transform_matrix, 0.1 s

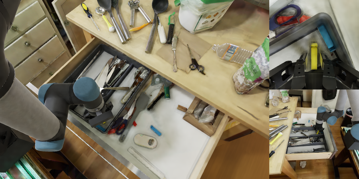R 335 -175 56, 0 0 -100, -93 38 0, 29. Camera 241 -459 833, 35 29 -89, 65 -76 0
matrix: -0.378 -0.926 0.001 0.335 -0.926 0.378 0.004 -0.175 -0.004 0.000 -1.000 0.056; gripper: 0.029

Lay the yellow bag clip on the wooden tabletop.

matrix: -0.380 -0.925 0.001 0.335 -0.925 0.380 0.004 -0.175 -0.004 0.000 -1.000 0.056; gripper: 0.026
